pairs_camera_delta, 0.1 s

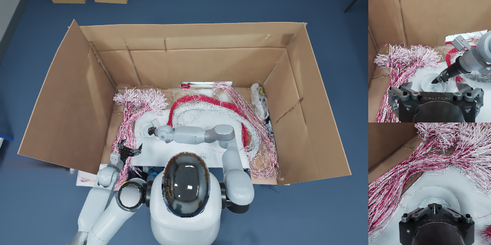R -253 47 1434, -48 -6 87, 77 -51 39, 4. L -302 113 1206, 25 -53 81, 95 29 -11, 101. Camera 1393, 0 -36 -93

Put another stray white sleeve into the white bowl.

R: position x=+0 y=-1 z=-2 rotation rx=+0.4 ry=+0.0 rz=+0.1 grip=+15
